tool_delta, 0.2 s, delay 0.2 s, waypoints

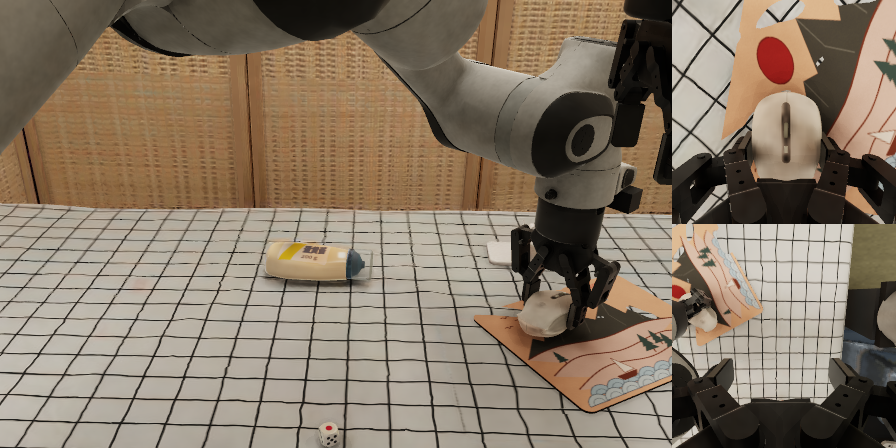R 250 177 490, -2 100 -3, -3 -3 -100, 85. L 276 452 687, 0 100 1, 64 1 -77, 53. Camera 486, 0 44 90, 100 0 0

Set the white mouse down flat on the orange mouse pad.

L506499514499499500460
